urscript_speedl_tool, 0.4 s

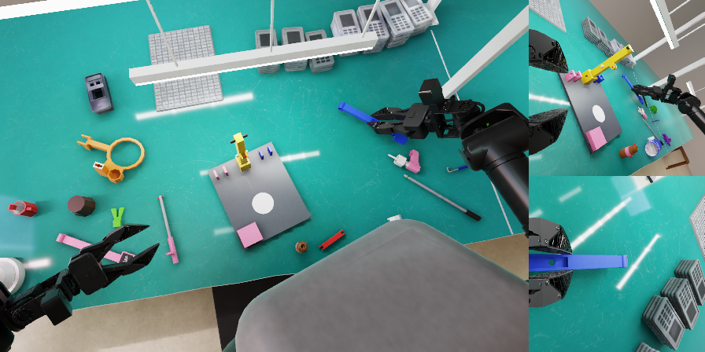R 321 818 403, -63 69 35, 49 1 87, 20. L -265 709 53, 80 27 54, 37 48 -79, 45. Camera 861, 0 96 27, 100 0 0

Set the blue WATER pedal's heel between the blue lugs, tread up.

speedl(in_tool([0.001, -0.001, 0.000, 0.00, 0.00, 0.00]), a=5) # right
rq_move(255) # right
speedl(in_tool([0.000, 0.000, 0.000, 0.00, 0.00, 0.00]), a=5) # left
rq_move(128) # left
